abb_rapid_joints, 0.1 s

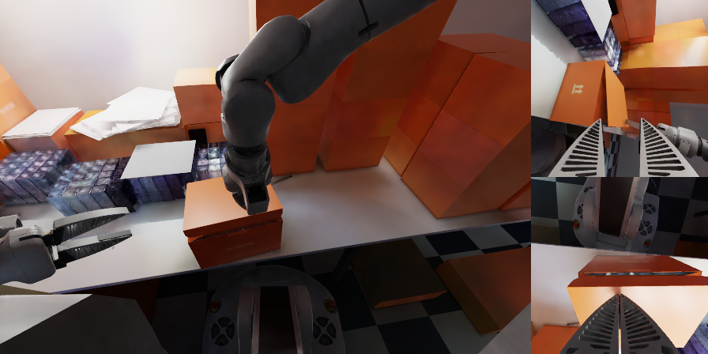R joints 49 -12 -120 -119 1 2 56, 234 70 232, 20 5 -98, -25 97 0, 0. L joints 153 53 -61 -103 -122 61 -34, 144 338 286, 61 -73 -31, 20 -24 95, 58. Base. Head 0 44. Camera -116 25 682, 71 0 -70, 0 -100 -1
T_ROB_R: MoveAbsJ [48.6,-12.2,-120.3,-119.0,0.8,2.1,56.2], vmax, fine, tool0;
T_ROB_R: g_MoveTo 0.0;
T_ROB_L: MoveAbsJ [153.4,53.0,-60.7,-102.5,-121.6,61.2,-34.2], vmax, fine, tool0;
T_ROB_L: g_MoveTo 58.2;
Set_base [0.0,0.0,0.0];
Set_head [0.0,44.3];

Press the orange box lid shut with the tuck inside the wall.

T_ROB_R: MoveAbsJ [48.0,-11.8,-120.9,-119.2,0.1,1.3,55.7], vmax, fine, tool0;
T_ROB_L: MoveAbsJ [153.9,53.1,-60.9,-102.6,-121.6,60.8,-34.6], vmax, fine, tool0;
T_ROB_L: g_MoveTo 59.9;
Set_head [0.0,44.2];
